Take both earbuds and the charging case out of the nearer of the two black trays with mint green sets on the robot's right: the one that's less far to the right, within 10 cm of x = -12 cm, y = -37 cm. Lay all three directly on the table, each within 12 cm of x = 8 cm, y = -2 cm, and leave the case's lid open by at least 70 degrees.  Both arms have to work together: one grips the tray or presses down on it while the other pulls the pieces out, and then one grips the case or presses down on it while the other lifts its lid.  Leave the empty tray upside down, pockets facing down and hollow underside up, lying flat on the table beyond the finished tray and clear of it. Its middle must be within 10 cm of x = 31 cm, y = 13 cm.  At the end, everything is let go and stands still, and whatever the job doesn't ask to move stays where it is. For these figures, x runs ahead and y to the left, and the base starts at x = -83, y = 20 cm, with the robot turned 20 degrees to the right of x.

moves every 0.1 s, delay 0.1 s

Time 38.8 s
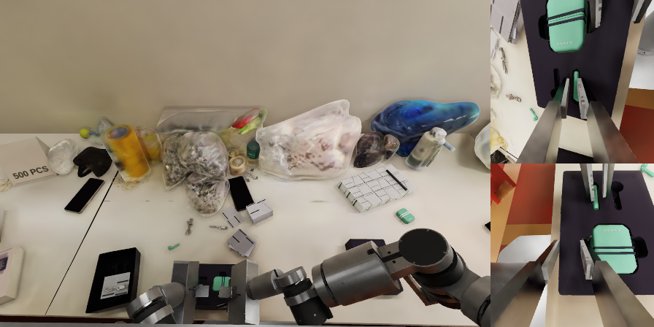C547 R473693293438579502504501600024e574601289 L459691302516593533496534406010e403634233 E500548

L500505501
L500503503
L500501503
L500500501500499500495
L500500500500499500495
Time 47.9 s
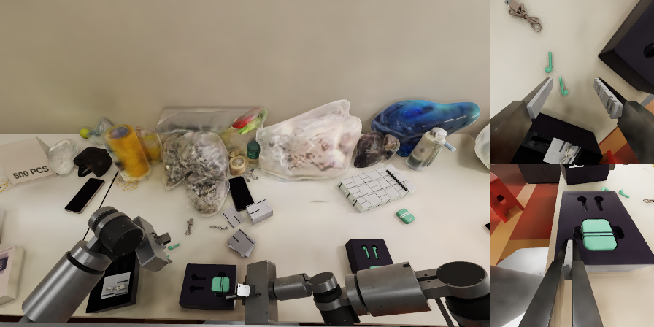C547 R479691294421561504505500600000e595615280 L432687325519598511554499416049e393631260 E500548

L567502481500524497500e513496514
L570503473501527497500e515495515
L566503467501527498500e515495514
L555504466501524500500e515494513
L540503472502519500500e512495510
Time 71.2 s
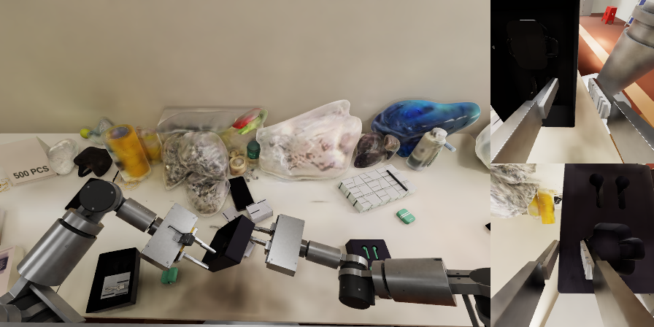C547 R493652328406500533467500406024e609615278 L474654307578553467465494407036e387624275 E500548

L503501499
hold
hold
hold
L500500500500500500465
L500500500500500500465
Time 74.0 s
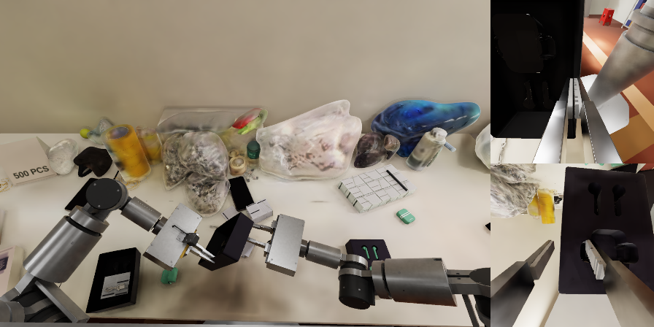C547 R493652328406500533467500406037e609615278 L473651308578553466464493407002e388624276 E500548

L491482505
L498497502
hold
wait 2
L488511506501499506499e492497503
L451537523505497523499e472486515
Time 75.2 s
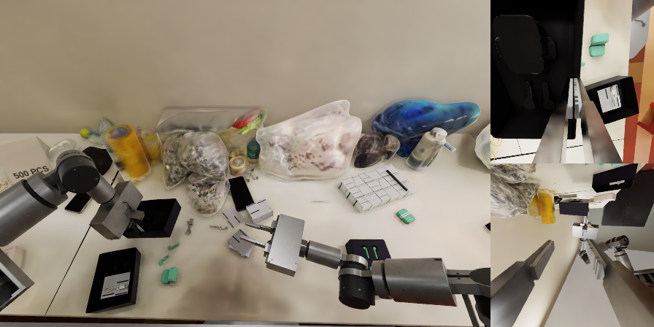C547 R493652328406500533467500406037e609615278 L406667338516598493490494401002e360604291 E500548

L461495513504496510499e488487502
L494499502
hold
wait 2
L498508501e502502500
L493529504499499499499e504508497
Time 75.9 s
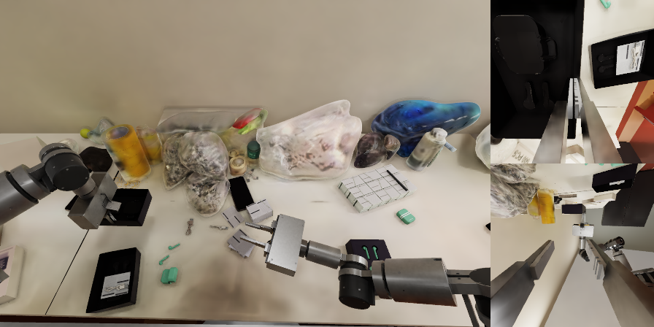C547 R493652328406500533467500406037e609615278 L388666345500600500497500400002e353597292 E500548

L486551504e506514493
L480561500e506517490
L478557496500500501499e505516490
L485537495e503510493
L495514497e501504497
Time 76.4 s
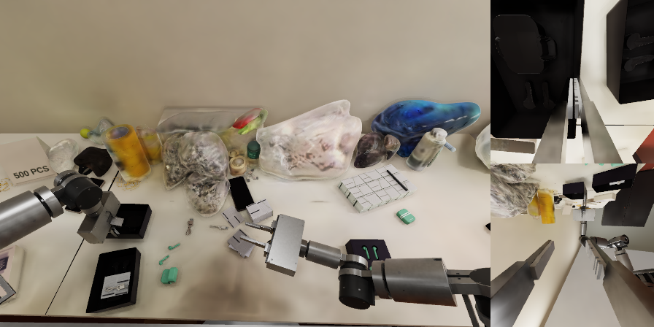C547 R493652328406500533467500406037e609615278 L378694345500600499498499400002e356603288 E500548

L499503500
hold
hold
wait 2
L500502500
L500502500
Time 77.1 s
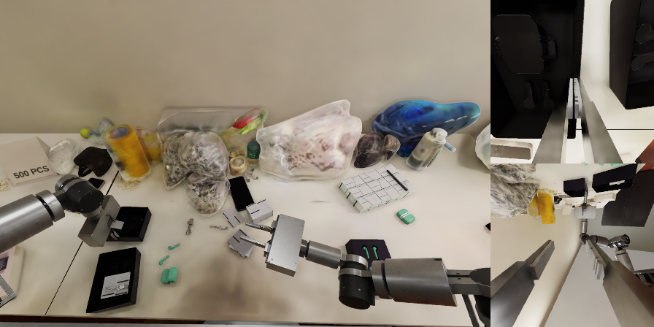C547 R493652328406500533467500406037e609615278 L378695345500600499498499400002e356604288 E500548

L500502500
L500503500
L500503500
L500502500
hold
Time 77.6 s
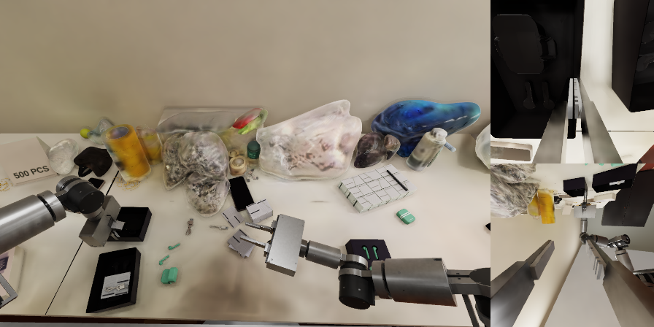C547 R493652328406500533467500406037e609615278 L378696345500600499498499400002e356605288 E500548

hold
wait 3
L500500500500500500523
L500500500500500500523
L500500500500500500508
hold
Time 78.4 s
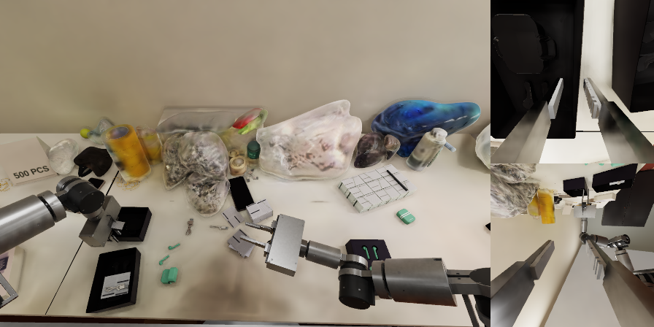C547 R493652328406500533467500406037e609615278 L378696345500600499498499400025e356604288 E500548

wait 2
L500489500
L500478500
L500462501
L500449501
L498470501
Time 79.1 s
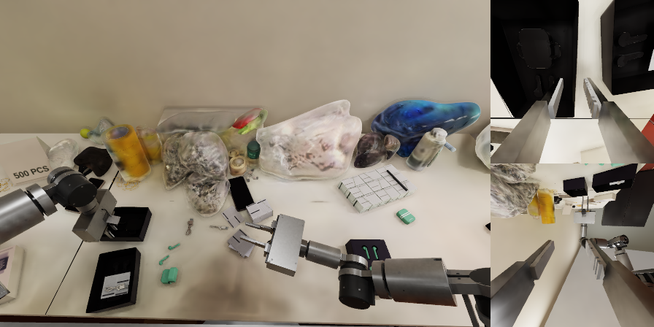C547 R493652328406500533467500406037e609615278 L379684345500600499497499400025e353602288 E500548

L499494500
hold
hold
hold
hold
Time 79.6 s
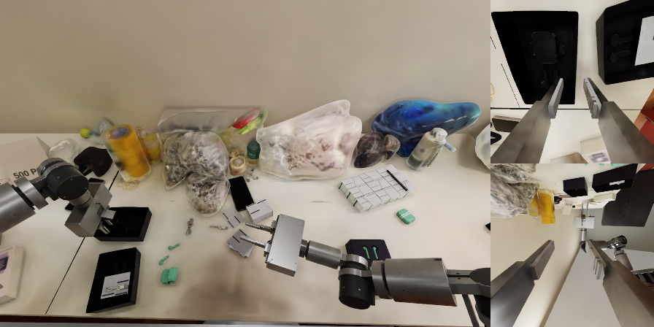C547 R493652328406500533467500406037e609615278 L378679345500600500498500400025e351599288 E500548

hold
hold
hold
hold
hold
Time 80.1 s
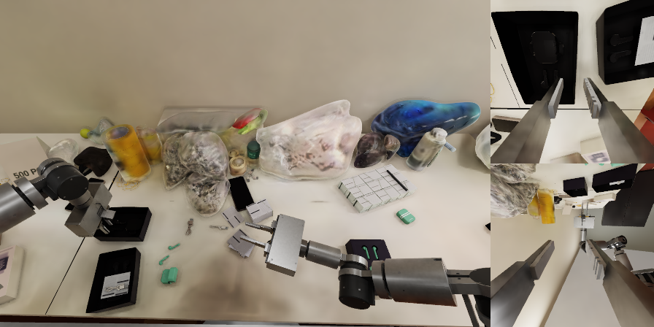C547 R493652328406500533467500406037e609615278 L378679345500600500498500400025e351599288 E500548

hold
hold
hold
hold
hold
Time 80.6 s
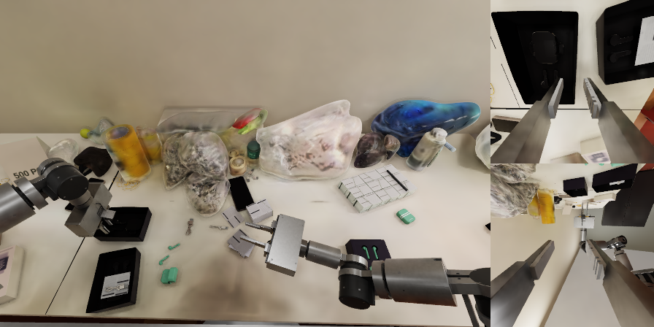C547 R493652328406500533467500406037e609615278 L378679345500600500498500400025e351599288 E500548

done
